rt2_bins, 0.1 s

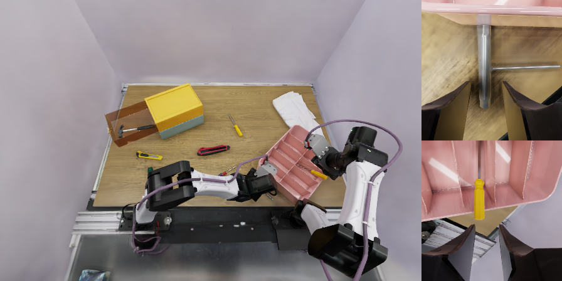R 162 -403 159, 37 -3 -93, 68 -68 29, 30. L 133 -143 18, 45 -45 -77, -70 -71 1, 40. Camera -111 44 854, 50 -1 -87, -1 -100 0

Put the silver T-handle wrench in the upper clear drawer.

0 128 128 128 128 128 128 162 128 128 128 127 127 129 255
